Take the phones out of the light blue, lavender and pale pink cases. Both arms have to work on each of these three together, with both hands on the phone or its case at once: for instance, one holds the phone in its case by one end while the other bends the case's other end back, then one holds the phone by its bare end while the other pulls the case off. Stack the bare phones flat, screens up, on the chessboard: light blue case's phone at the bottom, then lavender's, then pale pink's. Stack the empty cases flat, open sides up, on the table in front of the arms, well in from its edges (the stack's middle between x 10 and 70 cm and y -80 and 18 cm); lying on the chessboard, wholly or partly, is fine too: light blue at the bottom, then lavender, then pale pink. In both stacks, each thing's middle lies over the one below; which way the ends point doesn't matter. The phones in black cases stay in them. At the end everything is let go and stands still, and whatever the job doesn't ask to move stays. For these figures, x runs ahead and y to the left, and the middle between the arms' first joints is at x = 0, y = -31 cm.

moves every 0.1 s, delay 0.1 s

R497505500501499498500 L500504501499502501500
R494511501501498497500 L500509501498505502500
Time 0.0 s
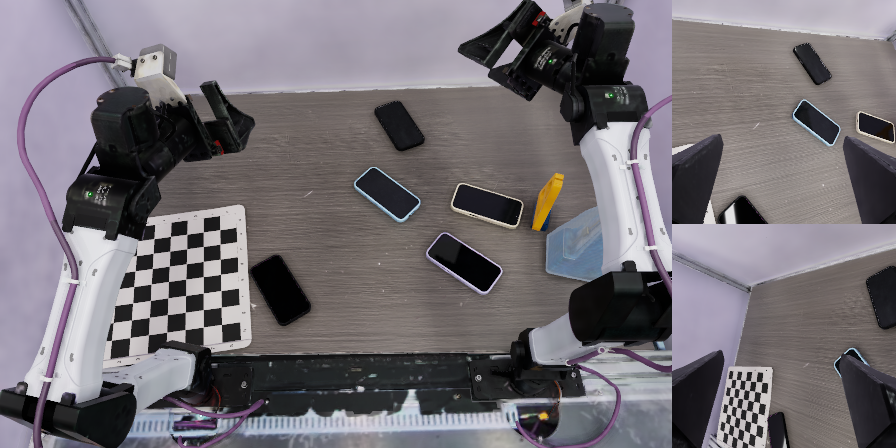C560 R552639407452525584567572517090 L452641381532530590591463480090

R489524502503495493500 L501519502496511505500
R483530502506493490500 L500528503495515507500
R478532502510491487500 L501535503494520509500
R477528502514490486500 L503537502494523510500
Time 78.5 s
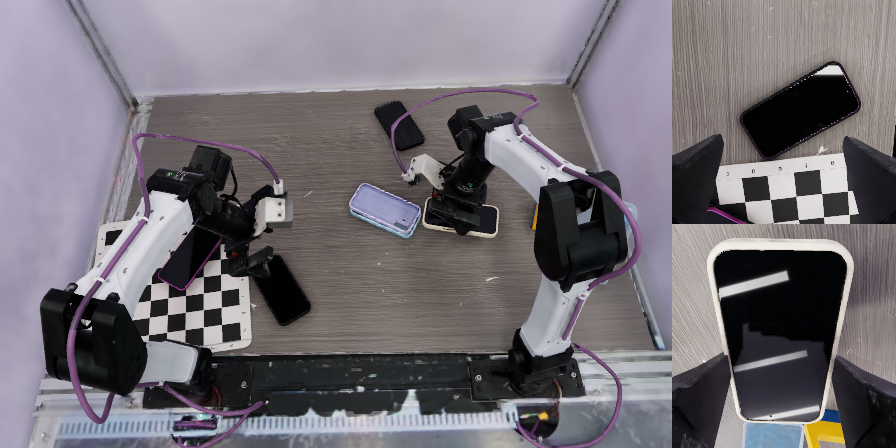C560 R554721378477597498522507597075 L463703353566575501502499400089

R471491471506491502490
R471492472506491502490
R471492471506492502490
R471493471505492503490
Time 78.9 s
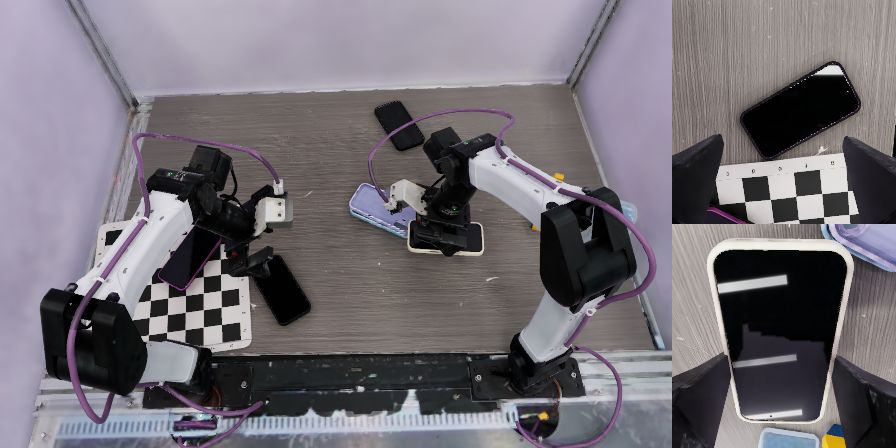C560 R545721367477597496510507599075 L463703353566575501502499400089

R472493471505492503490
R473494474505493503490
R475494476505494503490
R483494486505497503490
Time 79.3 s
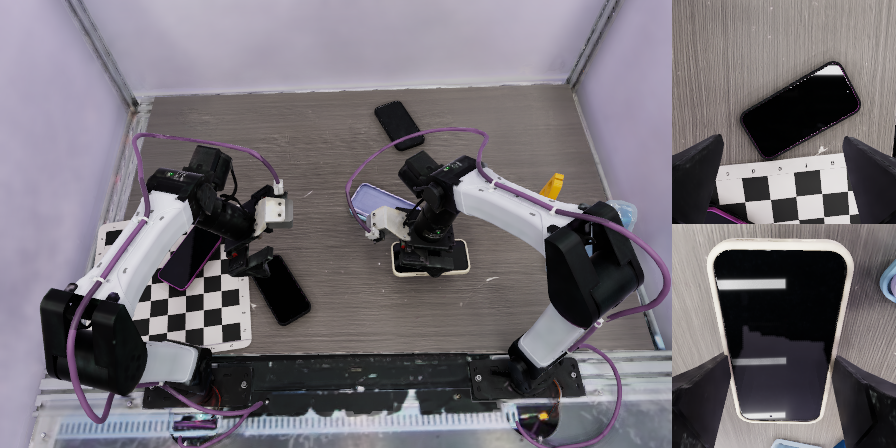C560 R536722356478597494499506600075 L463703353566575501502499400089

R487495491505499503490
R490497494505499503490
R492501497505500503490
R492504498504499503490
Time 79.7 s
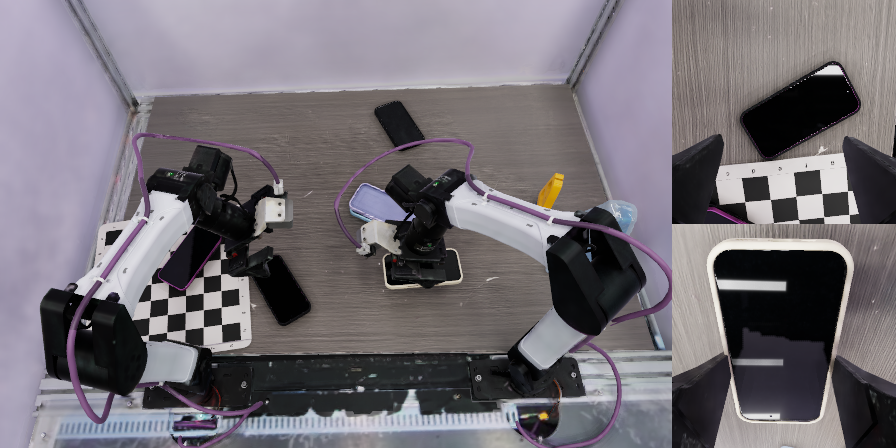C560 R532723351478597493495506600075 L463703353566575501502499400089

R495504503504501504490
R496504505505501504490
R496502506504501504490
R497502505504501503490
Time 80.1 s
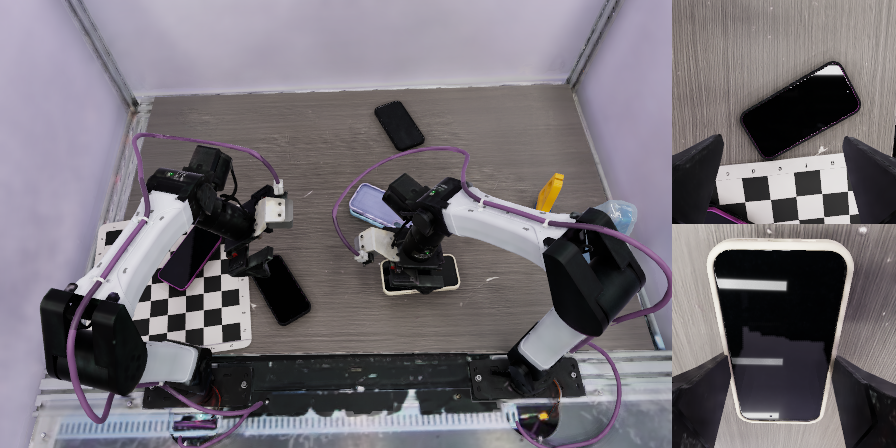C560 R532726350478597493495506600075 L463703353566575501502499400089

R496502506504500503490
R497504505504500503490
R497506504503500502490
R497505504503500502490
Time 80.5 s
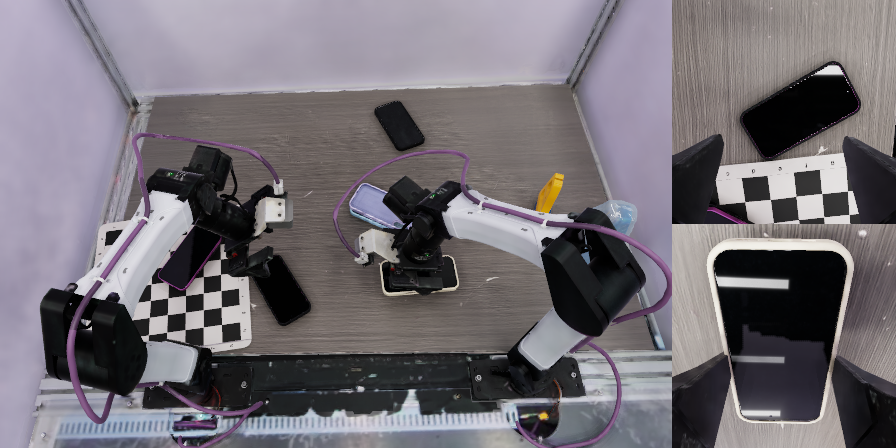C560 R531728350477597494495504600075 L463703353566575501502499400089

R497504505503500502490
R497502505503500502490
R498501504
R498501504
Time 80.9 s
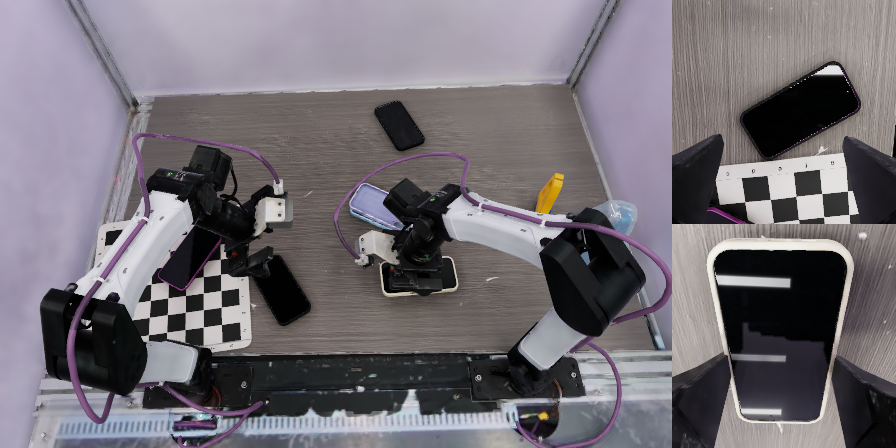C560 R531729350476597495495503600075 L463703353566575501502499400089

R498501503
R498500503
R498500503
R499499502
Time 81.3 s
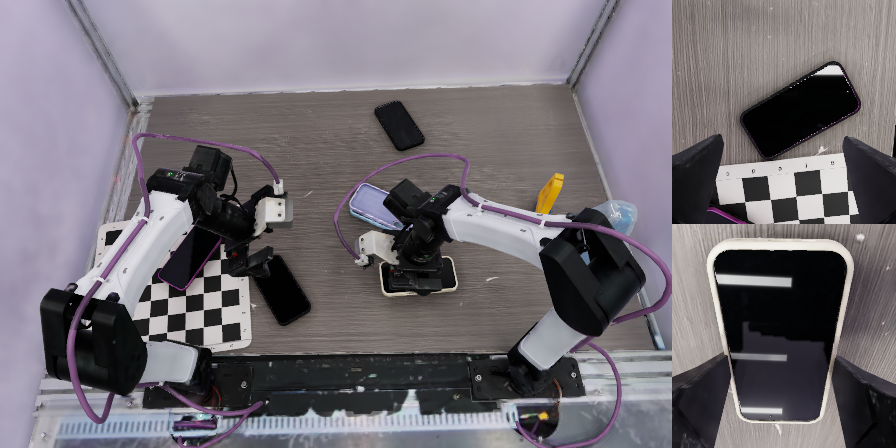C560 R531729351476597496495503600075 L463703353566575501502499400089

hold
hold
hold
R500501500
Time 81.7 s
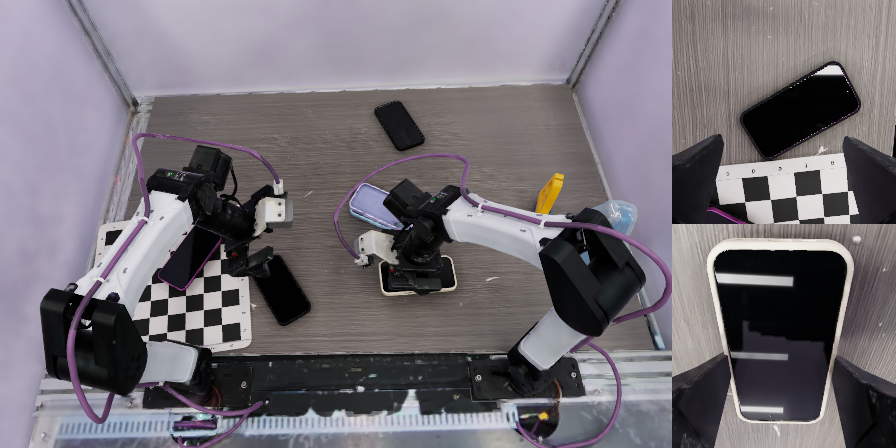C560 R531729351476597497495502600075 L463703353566575501502499400089

R500505500
R500511500
R499515501
R499516501
R498516502
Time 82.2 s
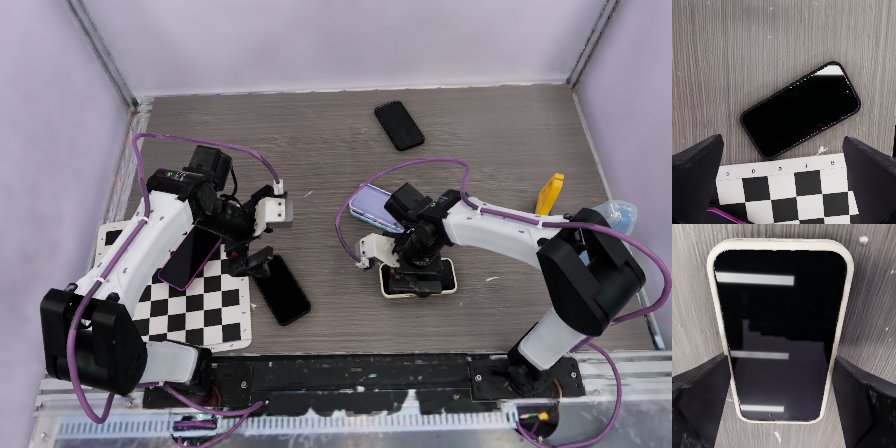C560 R531732351475597497495502600075 L463703353566575501502499400089

R498513502
R498510502
R498505502500500500515
R499502501499500500515
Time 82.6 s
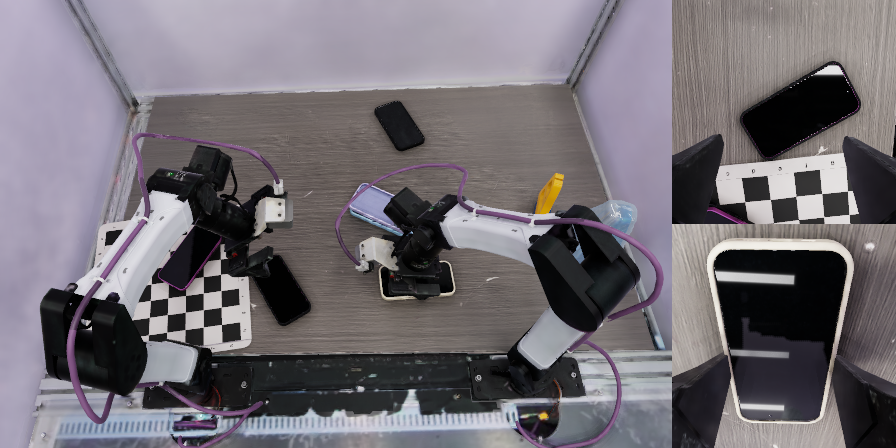C560 R531735351475597498495501600076 L463703353566575501502499400089

R500499500499500500513
R500496500
R500485500
R500474500
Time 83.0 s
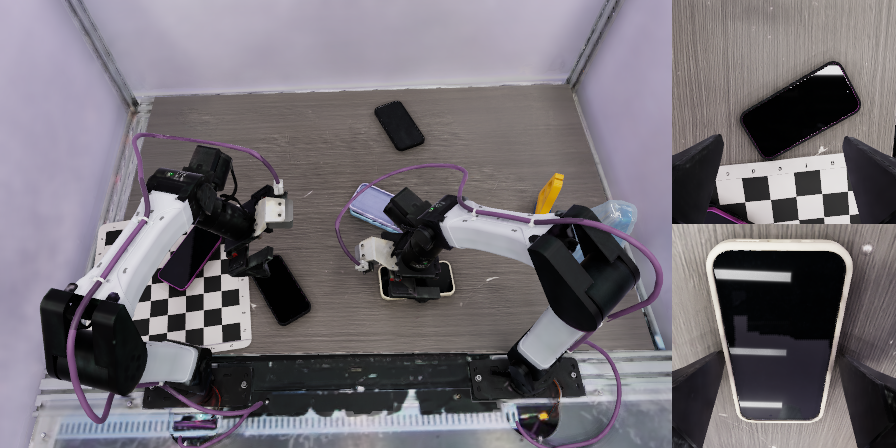C560 R531735351475597498495501600089 L463703353566575501502499400089

R499473501
R499470501500500503500
R501473498499500504500
R501475496498500505500
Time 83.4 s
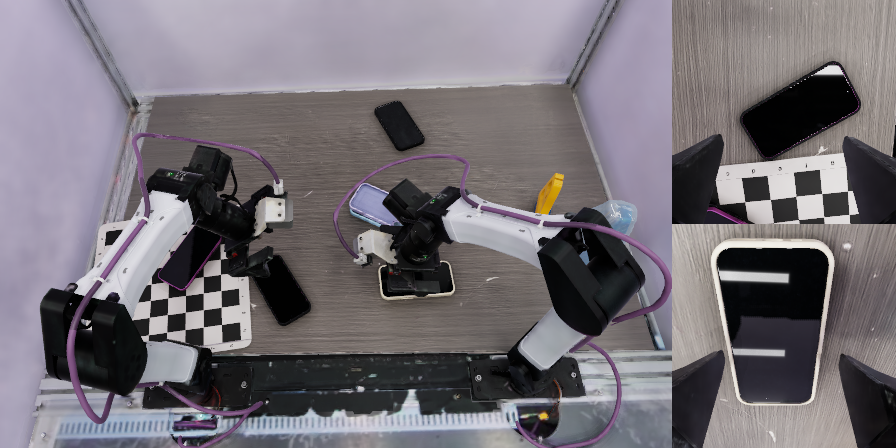C560 R530729352474597499495500600089 L463703353566575501502499400089

R499479496498500505500
R497483498497500512500
R496487499497500519500
R494489499496499525500
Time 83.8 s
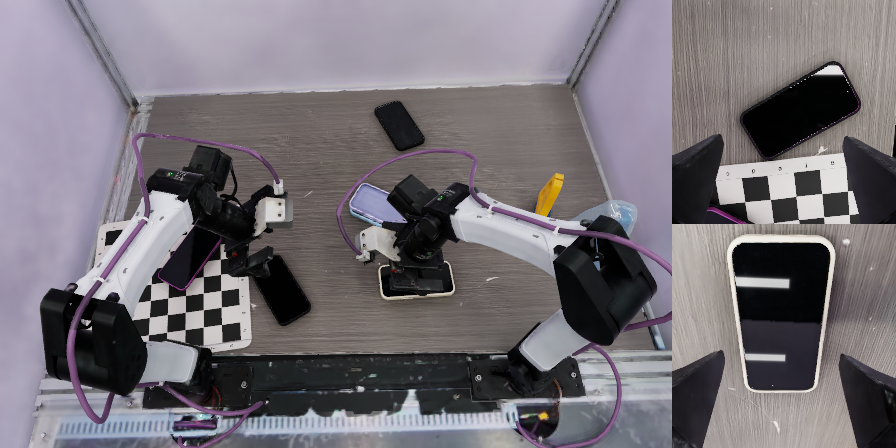C560 R530725351469595498496500600089 L463703353566575501502499400089

R492492497497498529500
R487493497498496532500
R484493498498496534500
R482491500499496535500
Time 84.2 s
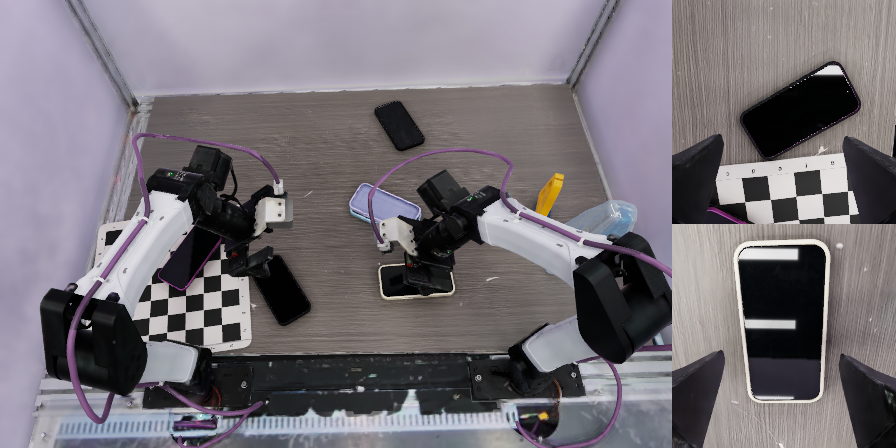C560 R531724351449586497499503600089 L463703353566575501502499400089

R481488501500495536500
R481487501501495537500
R481485501502495537500
R482484501502496537500
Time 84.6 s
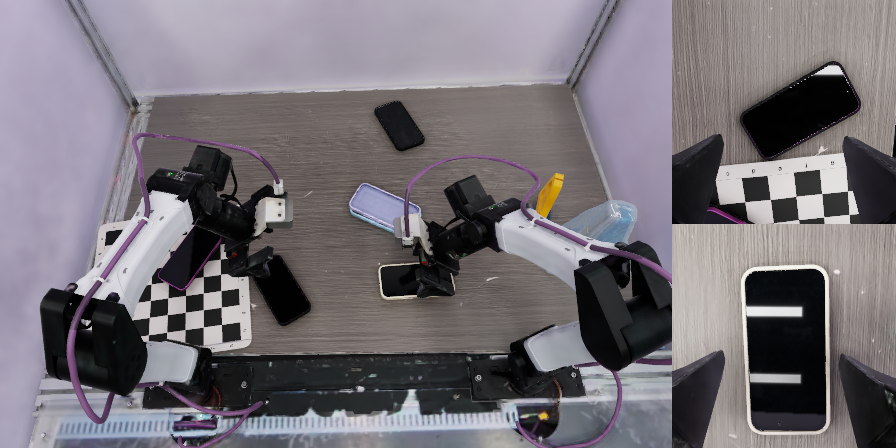C560 R529725350427568495499506600089 L463703353566575501502499400089

R482482501503496538500
R483481502503496537500
R485481502503496537500
R487483502502496528500
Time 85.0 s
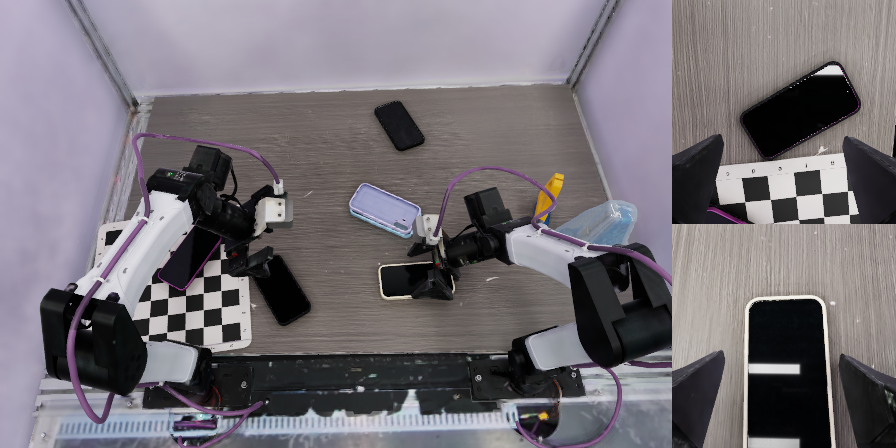C560 R526724350410544497498504600089 L463703353566575501502499400089

R491484501501496520500
R493484502502496513500
R496487501500497509500
R498492499499498507500
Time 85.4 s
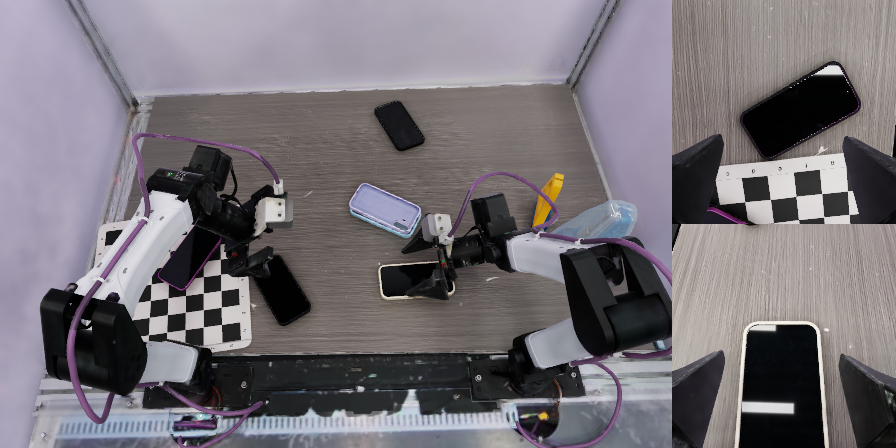C560 R524722351405530496496501600089 L463703353566575501502499400089

R499494499498498505500
R499496499498499504500
R499498498498499503500
R500498499
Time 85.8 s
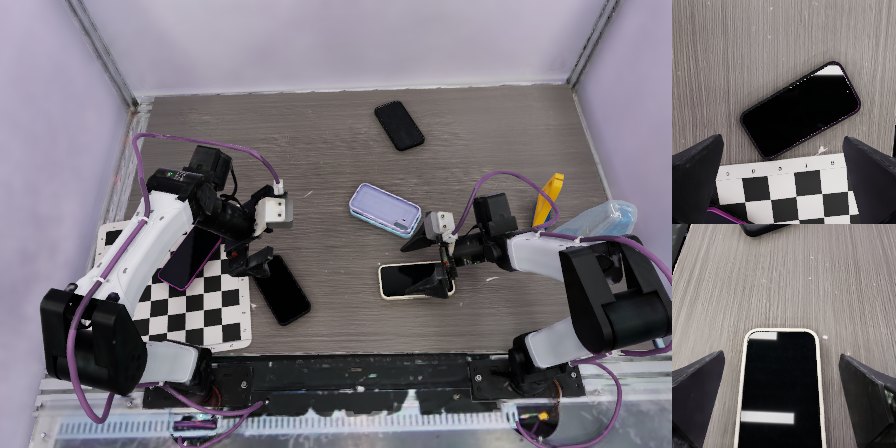C560 R524720351403526495495501600089 L463703353566575501502499400089

hold
hold
hold
hold
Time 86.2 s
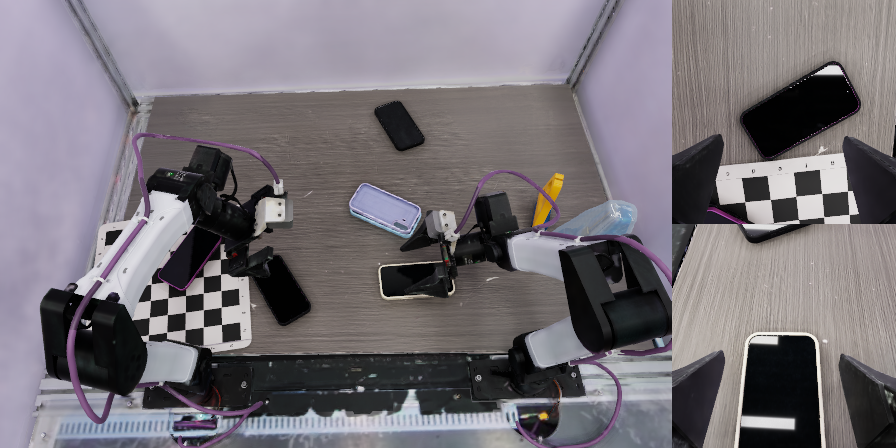C560 R524720351403524494494502600089 L463703353566575501502499400089

R500502499
R500502499
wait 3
R499505500
R498509500
R495515500
R493519501
R493518503
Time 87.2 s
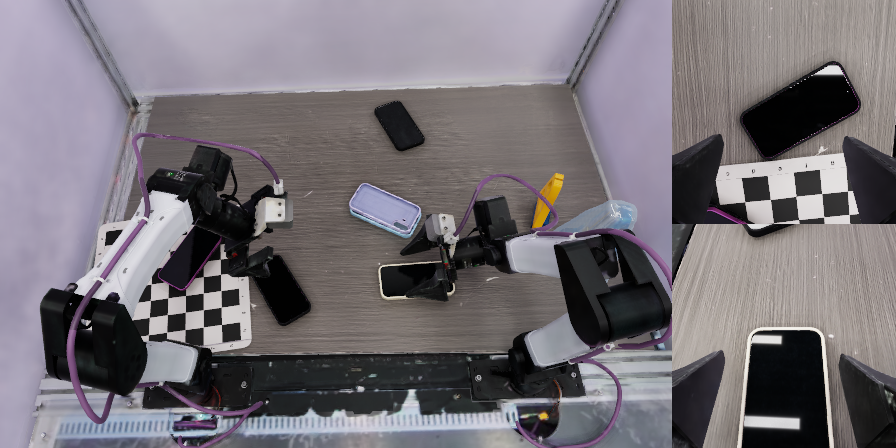C560 R524723350403524494495504600089 L463703353566575501502499400089

R493516505503499499500
R494512508505500499500
R496510508505500499500
R497506507505500499500
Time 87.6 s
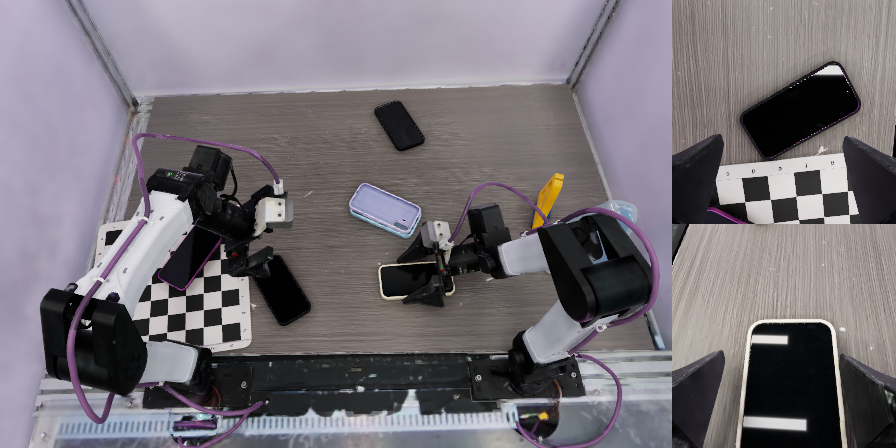C560 R522728349403523493494506600089 L463703353566575501502499400089

R498506506504501499500
R498507505504501499500
R498509504504501499500
R498510504503501499500
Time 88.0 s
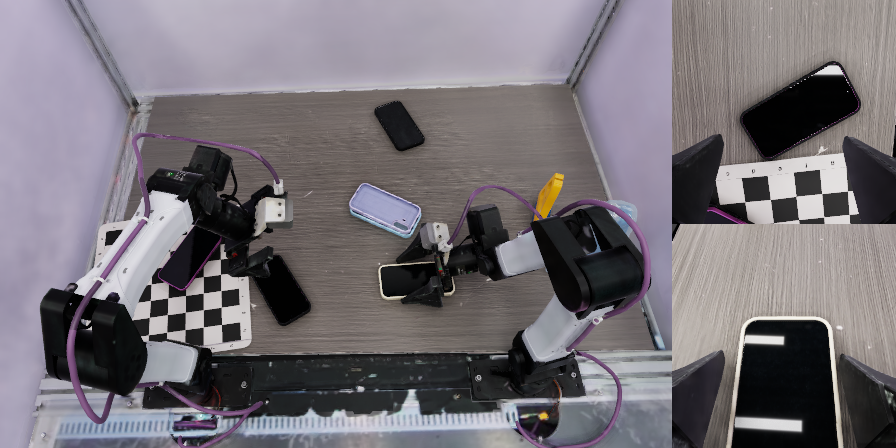C560 R522730350403523493494505600089 L463703353566575501502499400089

R498508504503500499500
R498506505503500498500
R498504504503500498500
R498504504502501498500
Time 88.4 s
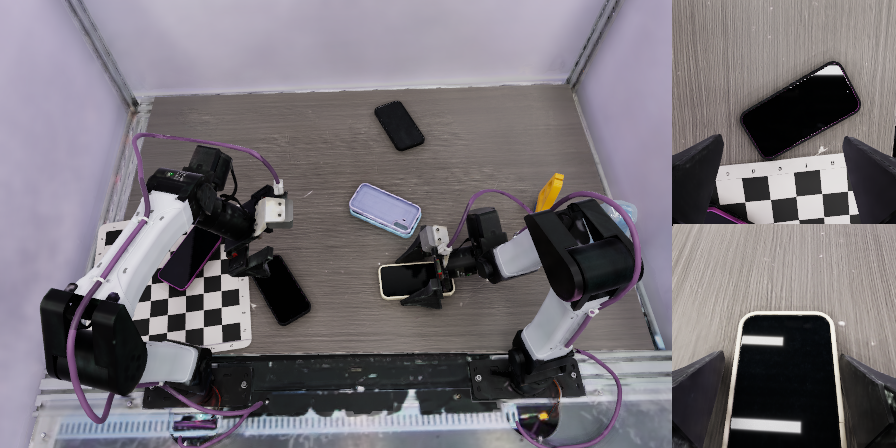C560 R522732350403522493494504600089 L463703353566575501502499400089

R498504504502501498500
R498504503
R499503502
R499503502
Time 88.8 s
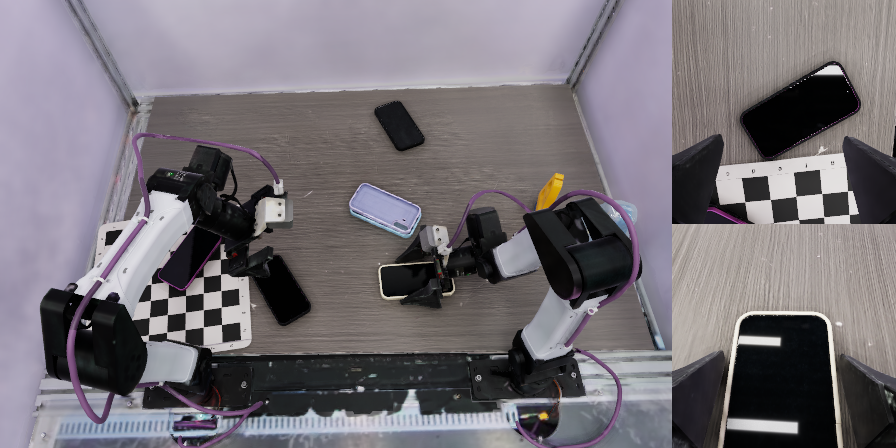C560 R522732350403522493494503600089 L463703353566575501502499400089

R499503502
R500503501
R500503501
R501502501
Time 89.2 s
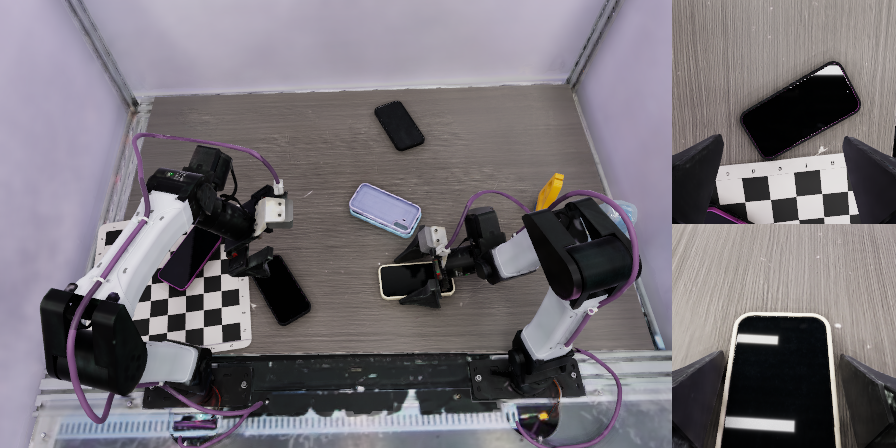C560 R521732351403523493494501600089 L463703353566575501502499400089

R501502501
R501502500
R501502500
R501502500
R501502500
R501502500
hold
R501501500499500499471
R501501500499500499471
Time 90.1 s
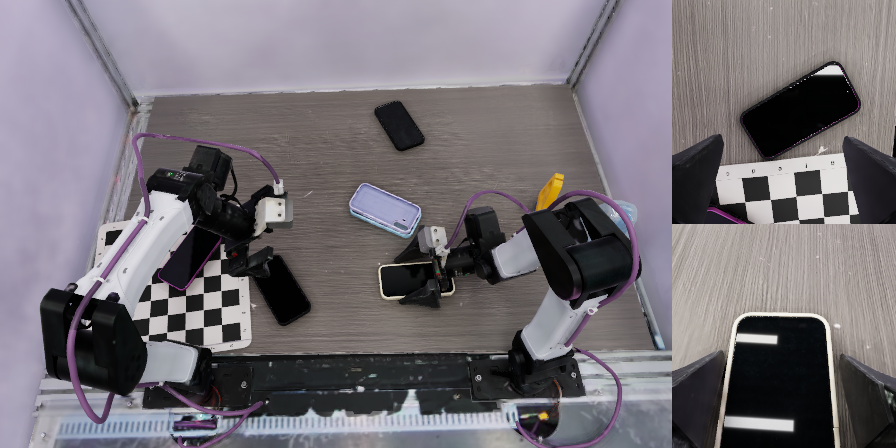C560 R521733351403523494494501600085 L463703353566575501502499400089

R500501500499500500479
R500500500499500500485
R500500500499500500485
R500500500499500500485
R500496500
R500491499
